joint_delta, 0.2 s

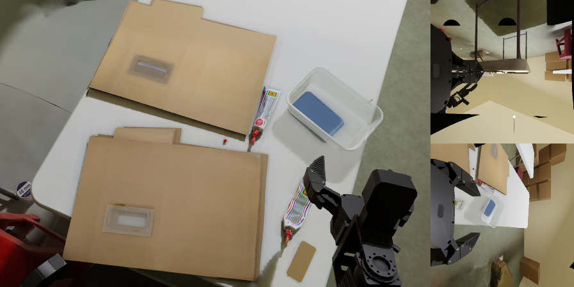R joints 2 -14 -8 -146 -33 82 -11, 483 -223 124, 81 14 -57, 18 -98 0, 108. L joints 70 21 -5 -110 92 -2 -56, 127 208 6, 93 -36 0, 0 0 100, 1. Camera 209 -76 767, 31 13 -94, 39 -92 0

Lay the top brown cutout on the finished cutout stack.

L500501500500500500500499
